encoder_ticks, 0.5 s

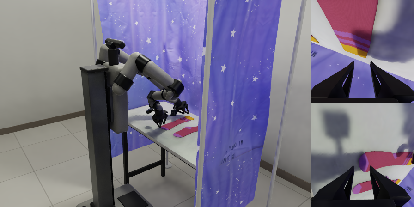R joints -51 41 -94 -124 -7 64 -23, 306 -48 38, 27 8 -96, 93 24 28, 41. L joints -66 -3 -112 -37 -31 -2 -9, 587 22 37, 58 -21 -79, -11 94 -33, 41. Camera -733 -1428 823, 55 76 -34, 81 -58 0
1472,2514,977,639,1973,2772,1788,41,1296,2016,776,1626,1699,2026,1944,41

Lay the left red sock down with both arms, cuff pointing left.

1495,2498,980,683,1961,2753,1793,25,1347,1981,794,1704,1667,2009,1958,25
